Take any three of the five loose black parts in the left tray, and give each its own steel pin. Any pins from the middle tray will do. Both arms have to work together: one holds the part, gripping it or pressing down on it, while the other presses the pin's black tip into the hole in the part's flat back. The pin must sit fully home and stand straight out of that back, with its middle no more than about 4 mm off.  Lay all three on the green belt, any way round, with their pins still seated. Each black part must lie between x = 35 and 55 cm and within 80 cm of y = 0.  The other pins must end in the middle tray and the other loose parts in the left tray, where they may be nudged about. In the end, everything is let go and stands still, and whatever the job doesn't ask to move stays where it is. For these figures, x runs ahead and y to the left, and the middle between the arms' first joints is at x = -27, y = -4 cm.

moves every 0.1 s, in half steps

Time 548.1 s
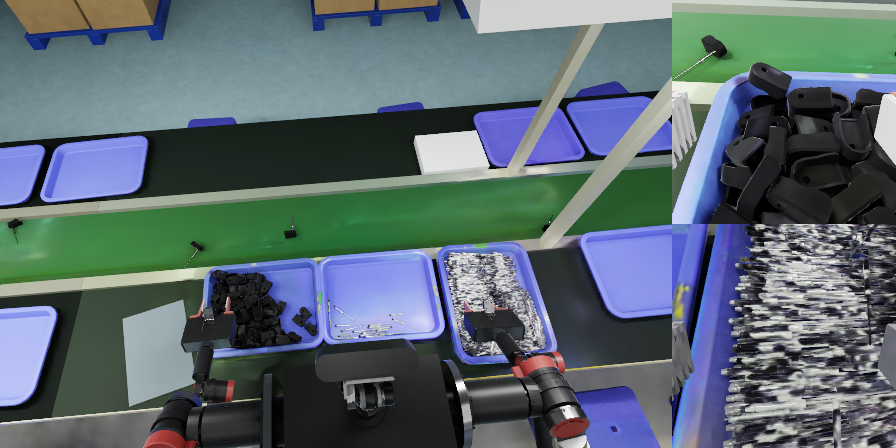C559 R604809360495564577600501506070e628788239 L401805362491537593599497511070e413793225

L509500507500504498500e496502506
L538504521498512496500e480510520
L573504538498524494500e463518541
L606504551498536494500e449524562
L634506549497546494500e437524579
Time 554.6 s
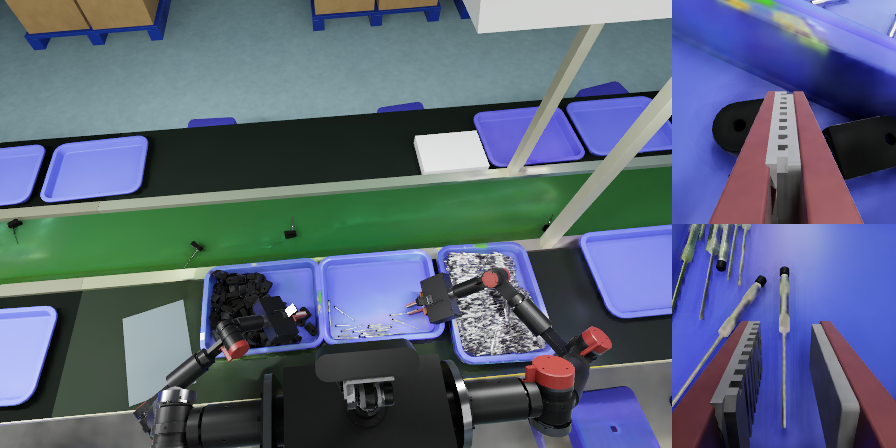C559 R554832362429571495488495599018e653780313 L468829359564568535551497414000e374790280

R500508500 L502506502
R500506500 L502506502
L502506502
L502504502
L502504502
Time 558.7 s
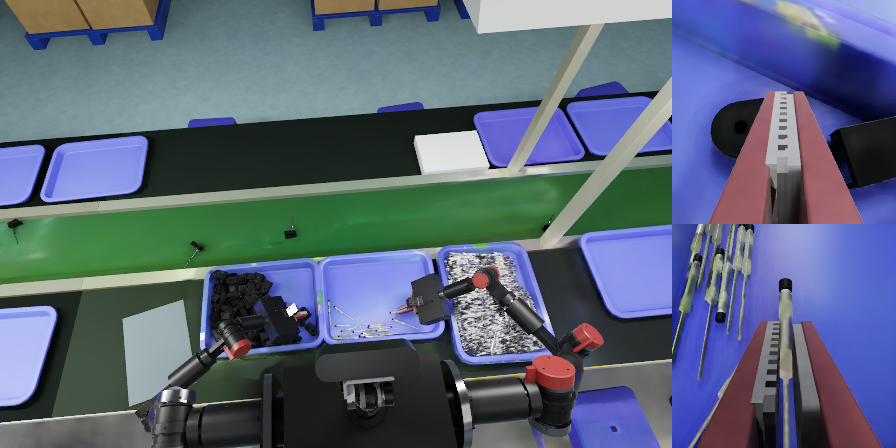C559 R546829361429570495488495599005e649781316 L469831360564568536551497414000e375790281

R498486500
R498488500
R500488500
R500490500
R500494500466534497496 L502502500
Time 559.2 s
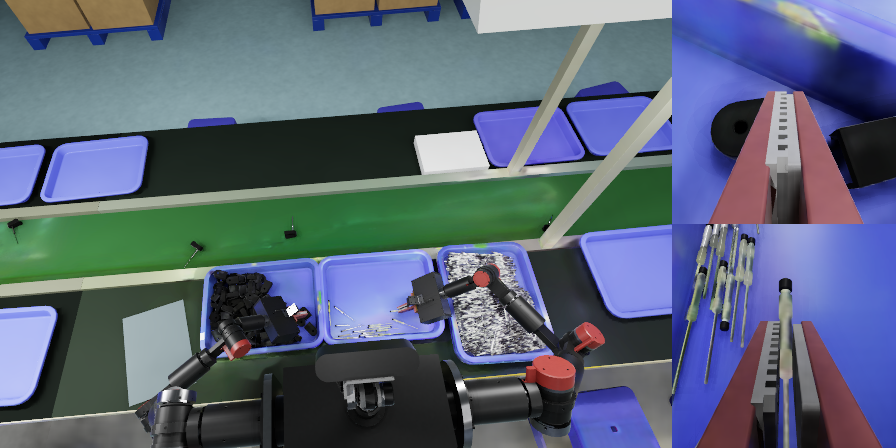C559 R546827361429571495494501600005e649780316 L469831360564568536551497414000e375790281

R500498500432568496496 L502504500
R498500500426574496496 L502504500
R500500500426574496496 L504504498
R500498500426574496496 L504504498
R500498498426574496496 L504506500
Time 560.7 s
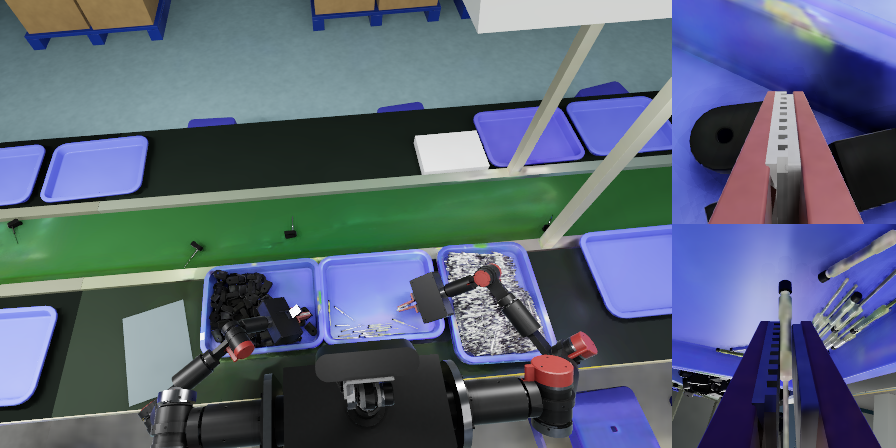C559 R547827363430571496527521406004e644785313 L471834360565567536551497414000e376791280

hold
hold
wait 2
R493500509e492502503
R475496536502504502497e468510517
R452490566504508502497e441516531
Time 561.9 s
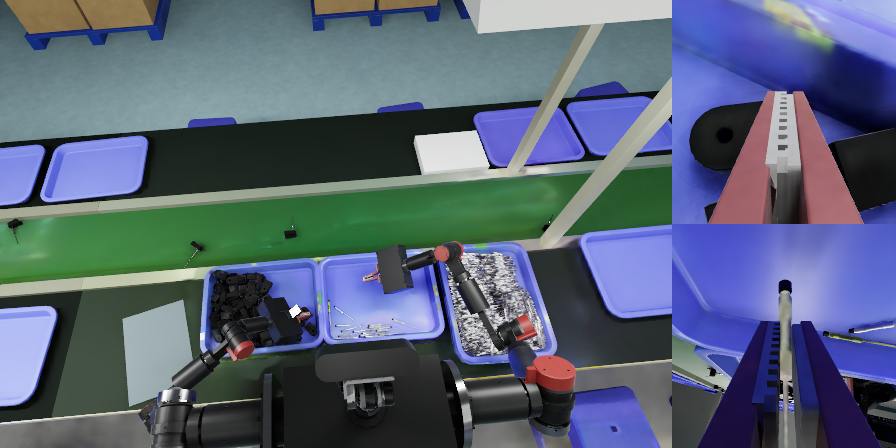C559 R516822388428570503515520403004e608788328 L471834360565567536551497414000e376791280

R365480505486498499497e361472529
R373484480484496497497e374468518
R391488465486494497497e397468506
R413488461490492497497e422472500
R450494474494494498497e456482500
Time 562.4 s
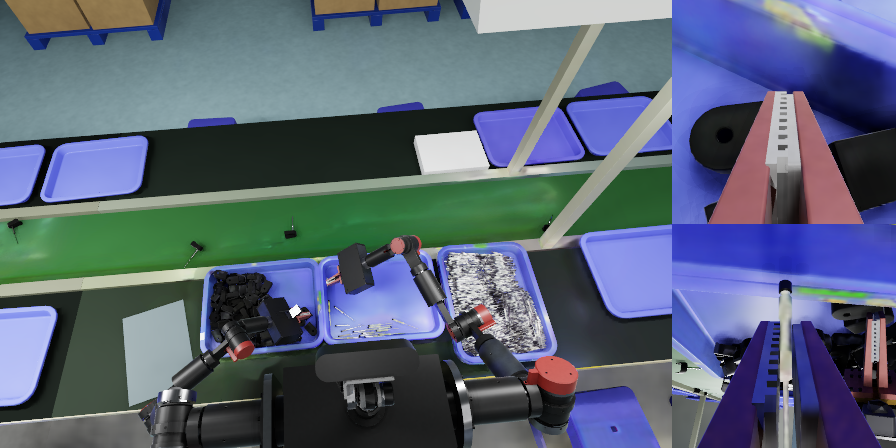C559 R487818382430571492520508402004e580781331 L471834360565567536551497414000e376791280

R479496488e482492499
hold
hold
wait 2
R477504484498498498497e480494496
R430514446490490495497e439476489
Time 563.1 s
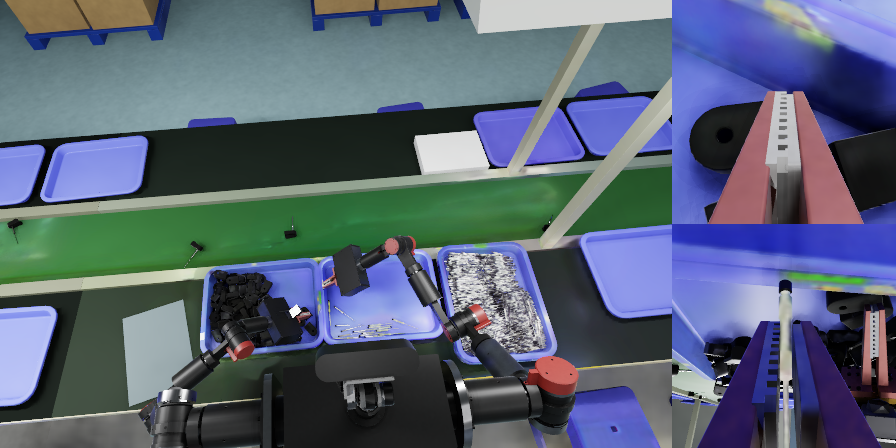C559 R482819379432572488522505403004e575779331 L471834360565567536551497414000e376791280

R397518407485482493497e411462483
R417512413489484493497e427466482
R462500455496492498497e467486489
R493498491
hold
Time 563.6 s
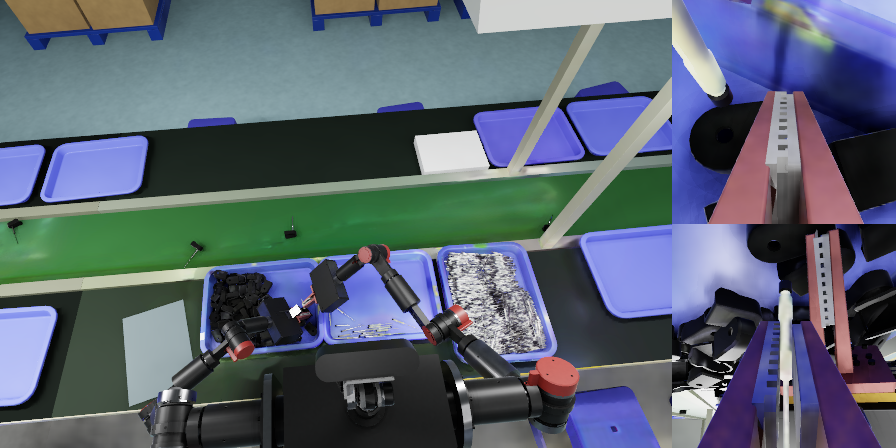C559 R469821365436573477531498405004e563773328 L471834360565567536551497414000e376791280

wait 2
R498502502
R496504502
R496506502
R498506504
R498504502
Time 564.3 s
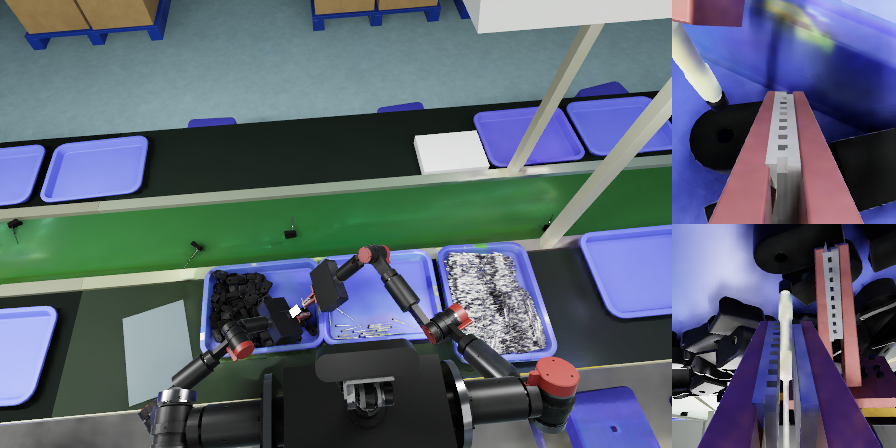C559 R469823366436573478530497405004e563773328 L471834360565567536551497414000e376791280

R496504502
R496506502
R496506504
R498506502
R500506500
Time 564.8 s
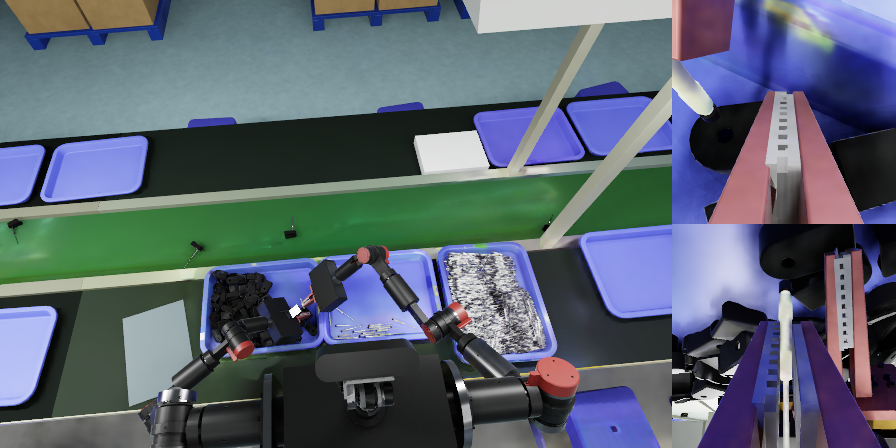C559 R468824367436574478530498405004e562772329 L471834360565567536551497414000e376791280

R500506500
hold
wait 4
R498502498
R496504496
R498506498
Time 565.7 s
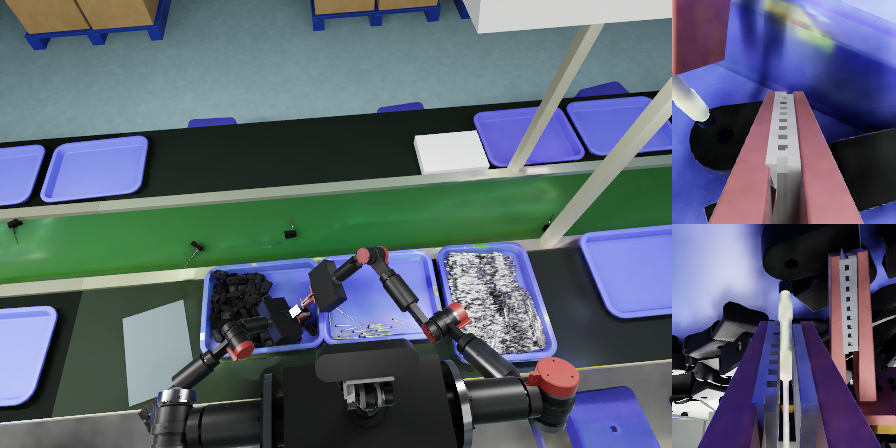C559 R468825367436573478530498405004e562772329 L471834360565567536551497414000e376791280

R500508500
R500506500
R500504500
R500506500
R500506500
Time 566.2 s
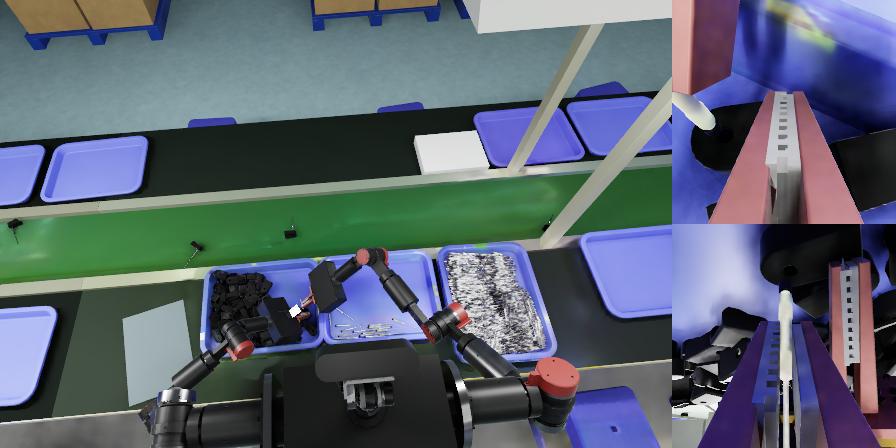C559 R467826367436573478530498405004e562772329 L471834360565567536551497414000e376791280

R500506500
R502508500
R502506500
R500506500
R500506500
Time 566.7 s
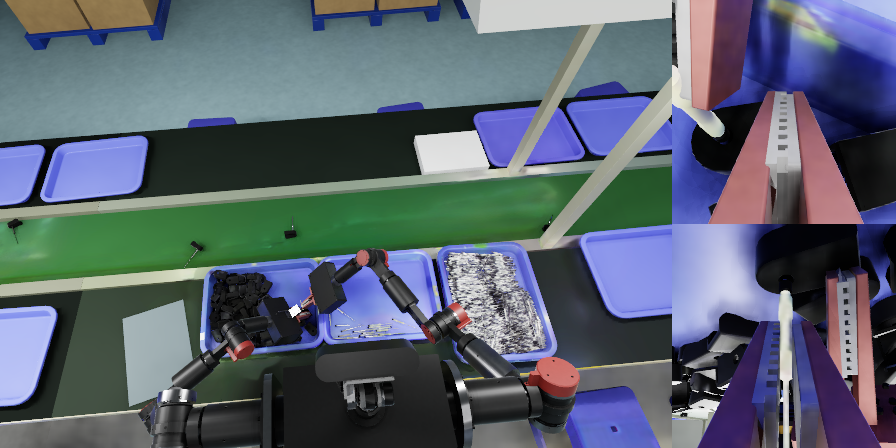C559 R467828366435573478530498405004e562772329 L471834360565567536551497414000e376791280

R502506500
R502504500
hold
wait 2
R500504500
R500506500
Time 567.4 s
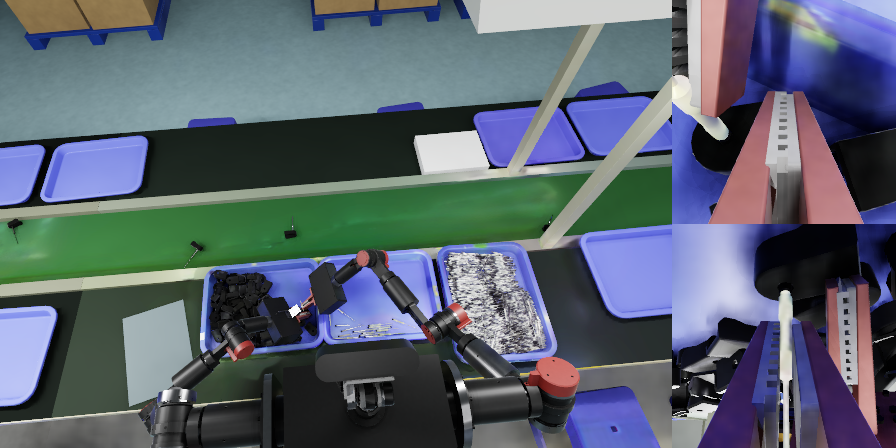C559 R467829366435573478531498405004e562772328 L471834360565567536551497414000e376791280

hold
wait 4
R500502500
R500504500
R500506500
R500506500
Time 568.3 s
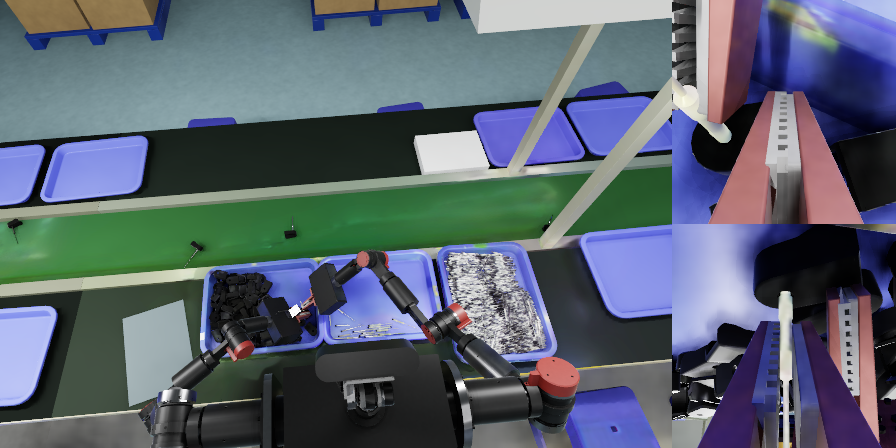C559 R467830366435573478530498405004e562772328 L471834360565567536551497414000e376791280

hold
hold
R500500500 L498488500
R500496500 L498478500
L500486502
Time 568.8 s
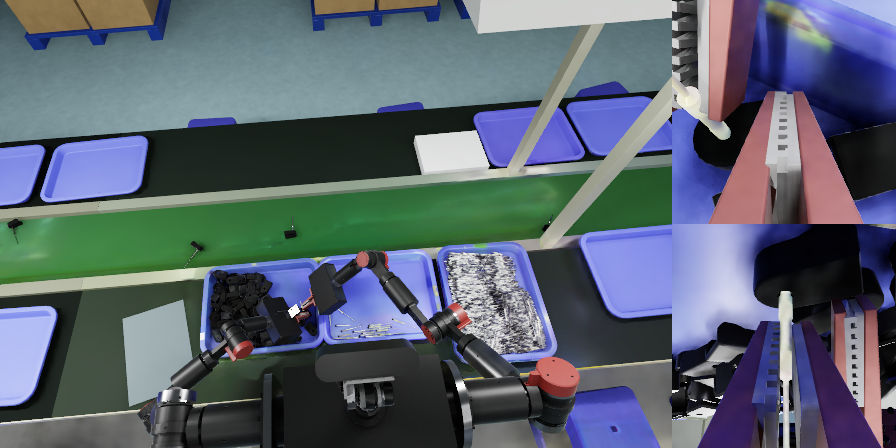C559 R467830366435573478531498405004e562772328 L470832360564567536551498414000e376791280

R500496500 L496488500
R500496500 L492484495
R500496500 L494486496
R500486500 L492484495
R500476500 L490480495
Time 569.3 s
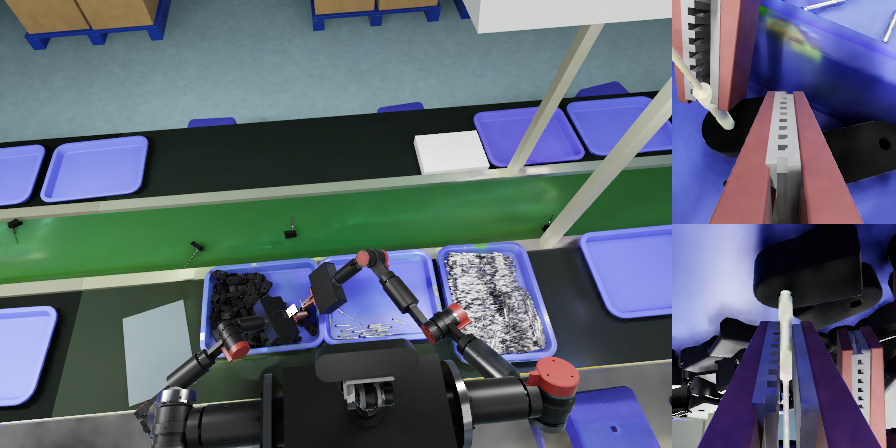C559 R467828366435573478530498405004e562772328 L469828359565568536550498414000e374790280

R500474500 L488478495
R500474500 L488478495
R500472500 L488480495
R498472500 L488478495
R500486500 L494488496
